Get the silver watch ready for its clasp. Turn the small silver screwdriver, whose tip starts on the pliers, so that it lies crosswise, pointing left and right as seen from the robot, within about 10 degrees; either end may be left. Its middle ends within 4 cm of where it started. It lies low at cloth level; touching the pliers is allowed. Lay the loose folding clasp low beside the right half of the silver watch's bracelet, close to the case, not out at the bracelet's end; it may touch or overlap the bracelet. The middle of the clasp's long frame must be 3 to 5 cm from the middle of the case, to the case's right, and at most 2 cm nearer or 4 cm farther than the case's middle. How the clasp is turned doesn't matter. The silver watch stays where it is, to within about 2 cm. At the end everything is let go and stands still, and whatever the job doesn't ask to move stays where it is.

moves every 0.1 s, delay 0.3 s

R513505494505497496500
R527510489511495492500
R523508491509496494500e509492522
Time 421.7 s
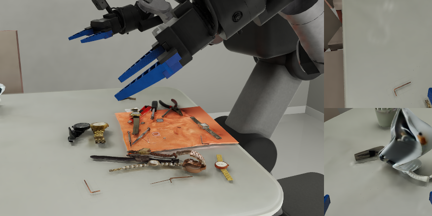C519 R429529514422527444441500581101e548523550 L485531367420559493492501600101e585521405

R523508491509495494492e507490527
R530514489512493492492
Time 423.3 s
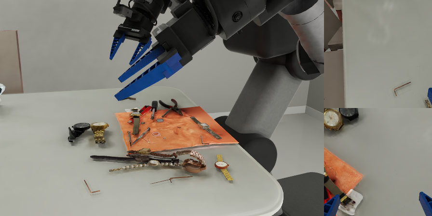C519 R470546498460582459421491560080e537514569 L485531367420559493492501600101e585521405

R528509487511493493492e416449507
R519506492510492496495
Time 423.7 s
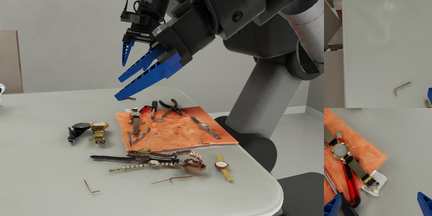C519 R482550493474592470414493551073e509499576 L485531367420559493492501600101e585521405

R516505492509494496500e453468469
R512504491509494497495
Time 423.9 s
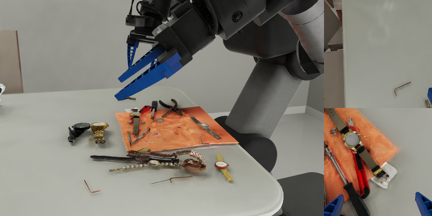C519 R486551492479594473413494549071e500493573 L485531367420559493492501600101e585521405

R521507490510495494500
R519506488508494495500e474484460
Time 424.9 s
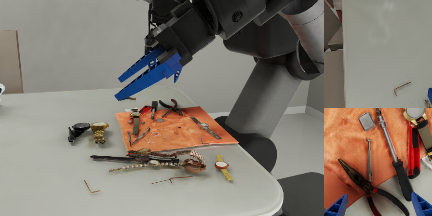C519 R502557485496600496407498536064e478480546 L485531367420559493492501600101e585521405

R503501497503499500500
R504501497503499499500
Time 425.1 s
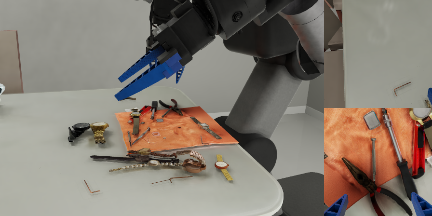C519 R504558485499600497406500535064e477478543 L485531367420559493492501600101e585521405

R503501498e496488489
Re496487494
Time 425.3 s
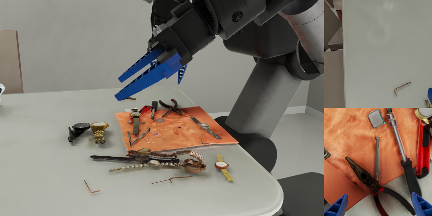C519 R505558485499600499406499535064e476477540 L485531367420559493492501600101e585521405

R498499500
R499500499
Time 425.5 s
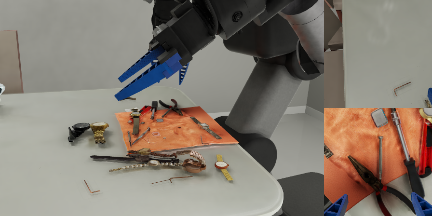C519 R506558484500600500406500534064e475474538 L485531367420559493492501600101e585521405

hold
hold
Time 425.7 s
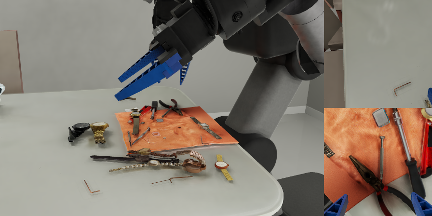C519 R506558484499600500406499534064e475474537 L485531367420559493492501600101e585521405

hold
hold
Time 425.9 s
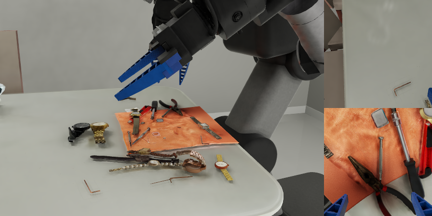C519 R506558484499600500406499534064e475474537 L485531367420559493492501600101e585521405

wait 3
R499512500500501500478
R498521499500501500478
R500523501500501499488
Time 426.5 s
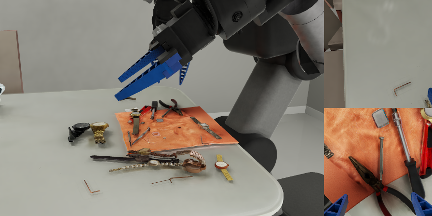C519 R506558484499600500406499534064e475474537 L485531367420559493492501600101e585521405

R500513501
R500511502501501499481e500500497
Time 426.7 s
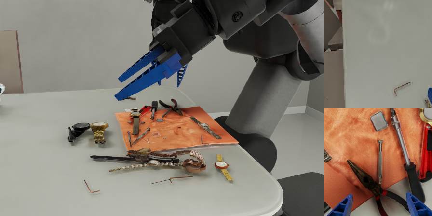C519 R505563483499600500406499535043e475476537 L485531367420559493492501600101e585521405

R499512500500501500481e500501496
R498511500500501501490
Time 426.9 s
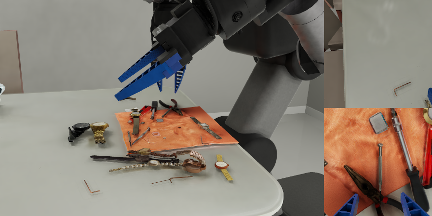C519 R505565483499600500406500535042e475477537 L485531367420559493492501600101e585521405

R499509500
R501508501
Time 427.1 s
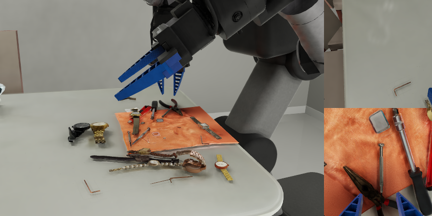C519 R505568483500600500407500536025e476477537 L485531367420559493492501600101e585521405

R500507500
R501507500
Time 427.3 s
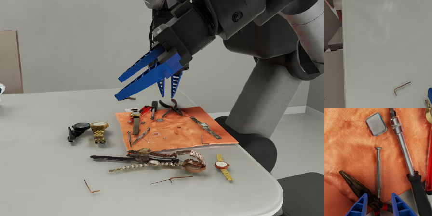C519 R504570483499600500407499537024e476478536 L485531367420559493492501600101e585521405

R500507500
R501507501
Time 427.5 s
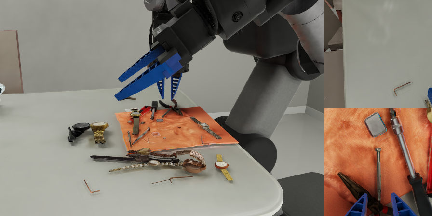C519 R504571483499600500407499537024e476479536 L485531367420559493492501600101e585521405

R500504501
R501502501
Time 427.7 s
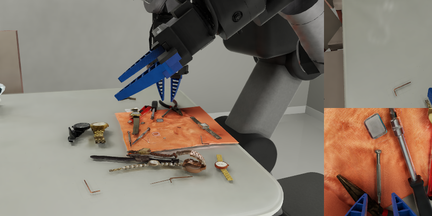C519 R504572483499600500407499537024e476479536 L485531367420559493492501600101e585521405

hold
hold
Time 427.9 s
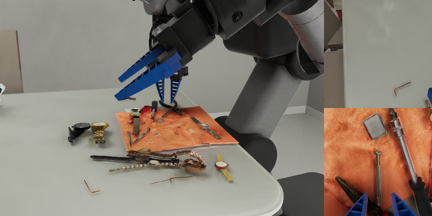C519 R504573483499600500407499537024e476480536 L485531367420559493492501600101e585521405

R500511500
R500520499
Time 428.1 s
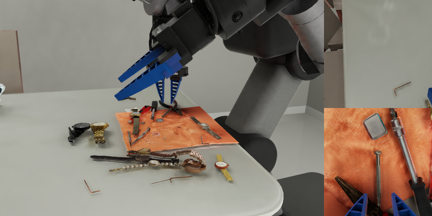C519 R504573483499600500407499537024e477480536 L485531367420559493492501600101e585521405

R501515500
R502509501
R501510500
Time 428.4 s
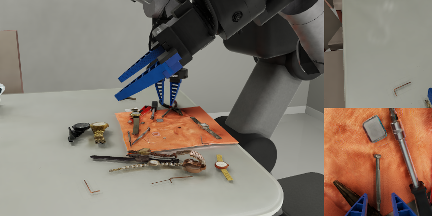C519 R504577482499600500407499537024e477482536 L485531367420559493492501600101e585521405

R501509501e505511503
R501506501e505511504
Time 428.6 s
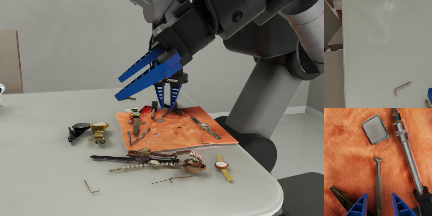C519 R504579482499600500407499537024e478483535 L485531367420559493492501600101e585521405

R501503500500501499476
R500501500500501500476
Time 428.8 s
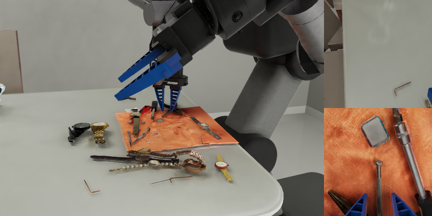C519 R504581483499600500407499536024e478485536 L485531367420559493492501600101e585521405

R500500500500500500490
hold
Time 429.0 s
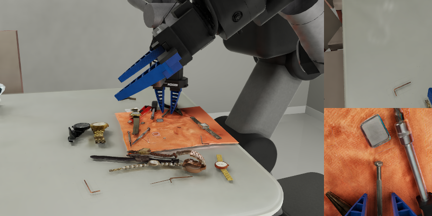C519 R504581483500600500407500537011e479486536 L485531367420559493492501600101e585521405

hold
hold
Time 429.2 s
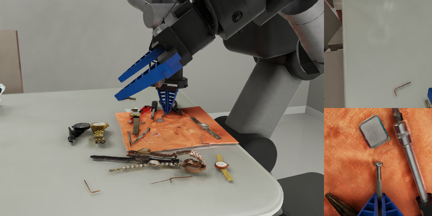C519 R504581483499600500407499537004e479486536 L485531367420559493492501600101e585521405

R501495500
R501489500
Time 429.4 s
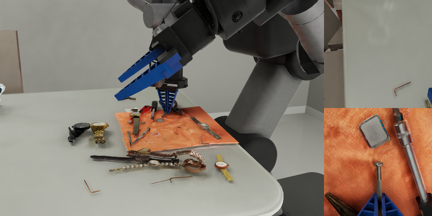C519 R504581483499600500407499537004e479486536 L485531367420559493492501600101e585521405

R498485499500492500497
R497483499500484501497
R496489499500490501497
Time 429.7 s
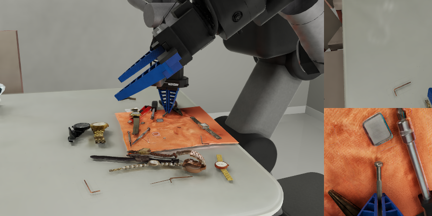C519 R505580483500600500407500537004e479485536 L485531367420559493492501600101e585521405

R497497500
R498500501
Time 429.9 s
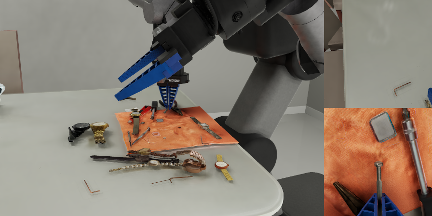C519 R505576483500600500403500525004e478483536 L485531367420559493492501600101e585521405

hold
hold
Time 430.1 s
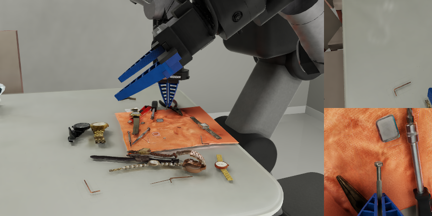C519 R505576483500600500403500524004e477482536 L485531367420559493492501600101e585521405

R498499500
hold
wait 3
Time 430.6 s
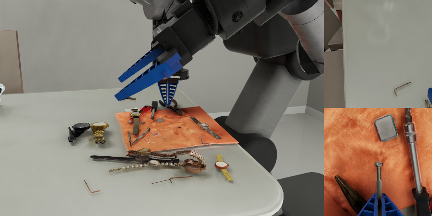C519 R504575483500600500403500523004e477482536 L485531367420559493492501600101e585521405

R501500499500494500497
R502501497500487500497
R503501496500484500497
R502502496500484500497
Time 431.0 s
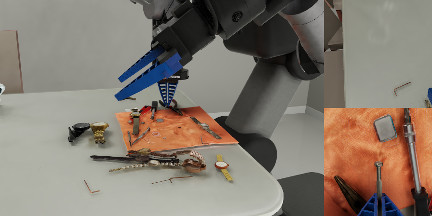C519 R504576482500600500401500517004e477482535 L485531367420559493492501600101e585521405

R502503496500484500497e497491489
R502503496500485500497e497492488
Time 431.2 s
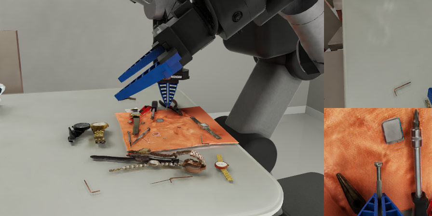C519 R505576482500600500400500508004e477481534 L485531367420559493492501600101e585521405

R501504496500484500497
R502506497500484500497
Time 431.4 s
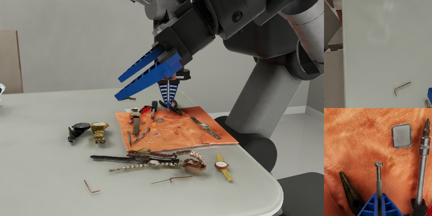C519 R505576481500600500400500496004e476480532 L485531367420559493492501600101e585521405

R502507497500487500497
R501507497500489500497
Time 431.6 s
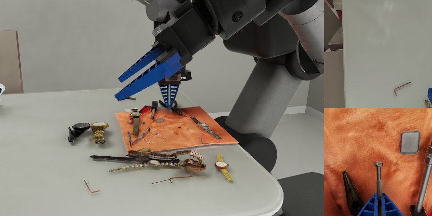C519 R506577480500600500401500484004e476479530 L485531367420559493492501600101e585521405

R501506497500490500497
R501503498500494500497
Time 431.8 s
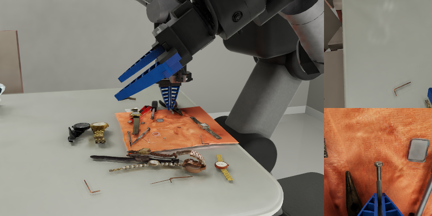C519 R506578480500600500403500474004e476479529 L485531367420559493492501600101e585521405

R500504499e503508502
R500506499e504511504
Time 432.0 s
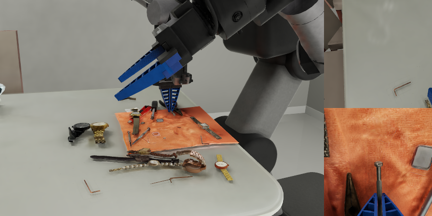C519 R506580480500600500406500467004e476479528 L485531367420559493492501600101e585521405

R502506500
R501503500500501500515
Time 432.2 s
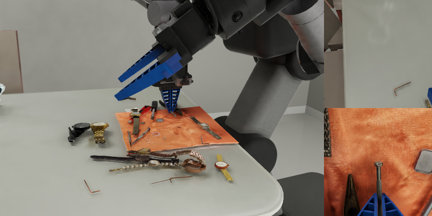C519 R506580479499600500407499464004e477480528 L485531367420559493492501600101e585521405

R501501499500500500515
R502500500500500500510
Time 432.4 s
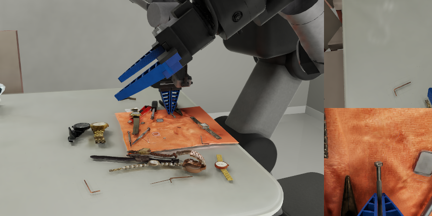C519 R506581479500600500406500465004e477481529 L485531367420559493492501600101e585521405

hold
hold
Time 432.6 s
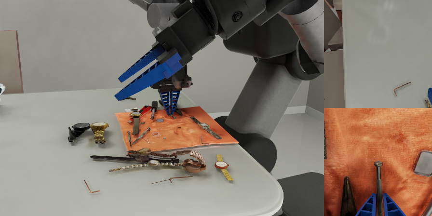C519 R506581479499600500406499465017e477482529 L485531367420559493492501600101e585521405

hold
hold
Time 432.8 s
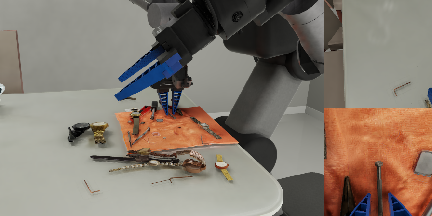C519 R506581479499600500406499465017e477482529 L485531367420559493492501600101e585521405

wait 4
R500492500
R500484500
R491472507500494500500
R485464515500488500500
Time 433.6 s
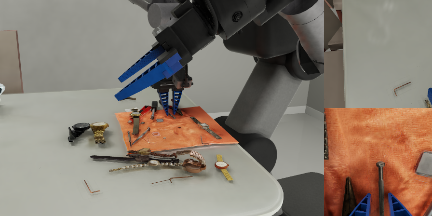C519 R507580480500600500406500465017e477481529 L485531367420559493492501600101e585521405

R477476521499488502500
R475490525499490502500
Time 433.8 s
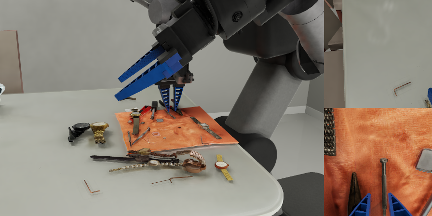C519 R507575481501600500408501461017e476477531 L485531367420559493492501600101e585521405

R478496529501492500500
R478497529501492500500
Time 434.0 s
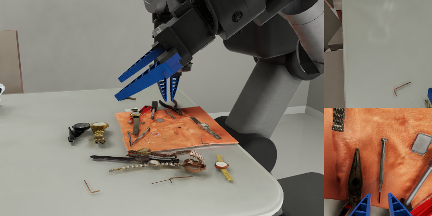C519 R502569485500600499412500452017e474472536 L485531367420559493492501600101e585521405

R477498529500491501500e506491537
R478499528500492501500e508494536
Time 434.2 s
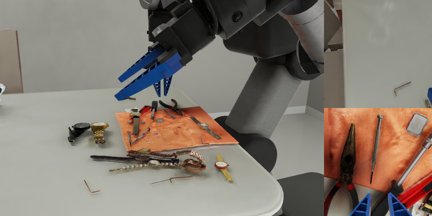C519 R497569492500600500417500445017e474467544 L485531367420559493492501600101e585521405

R480501529500493500505
R479501529500492499505
